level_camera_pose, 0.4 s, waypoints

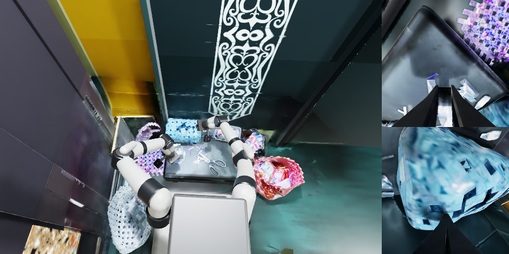R 40 1227 724, -56 77 30, -82 -45 -36, 0. L -119 1272 513, 1 100 2, -66 -1 75, 16. Camera 1340, 0 86 51, 100 0 0
R510807431444577530418455464000 L470818378501600502434499575016

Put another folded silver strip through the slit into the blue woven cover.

R510807431445578530418455465000 L473809388510595529422489562012
